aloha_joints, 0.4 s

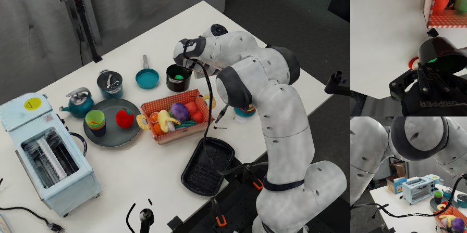R joints -13 40 -7 -100 39 159 -32, 700 -257 111, 39 2 -92, 31 94 15, 6. Camera -29 460 1233, 43 -37 -83, -66 -75 0
[-0.231, 0.701, -0.131, -1.738, 0.673, 2.773, -0.552, 0.07]

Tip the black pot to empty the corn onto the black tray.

[-0.172, 0.572, -0.214, -1.748, 0.582, 2.653, -0.442, 0.00]
